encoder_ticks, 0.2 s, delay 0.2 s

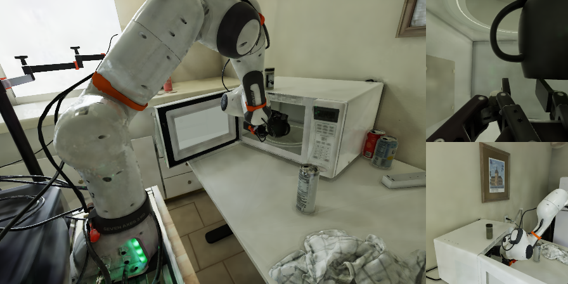R joints -5 45 35 -102 -143 135 132, 744 299 175, 92 3 -38, -4 100 -2, 36. Camera 45 -461 519, 36 84 -42, 90 -43 -8
1988,2561,2448,883,416,3579,3554,36

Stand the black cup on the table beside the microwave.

1998,2597,2441,939,421,3609,3519,37
